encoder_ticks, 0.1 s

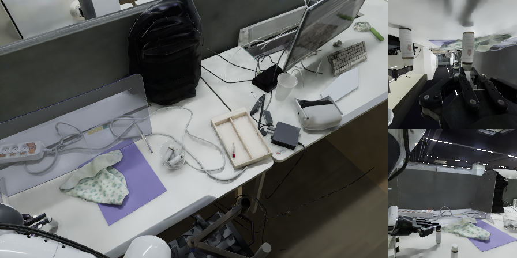R joints 47 57 4 -89 -49 77 158, 447 208 95, 11 -97 -20, 99 11 3, 20. Camera -114 -67 1078, 51 -32 -80, -53 -85 0
2580,2691,2089,1034,1485,2919,3846,20

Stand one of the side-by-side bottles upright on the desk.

2575,2702,2092,1043,1506,2933,3826,0
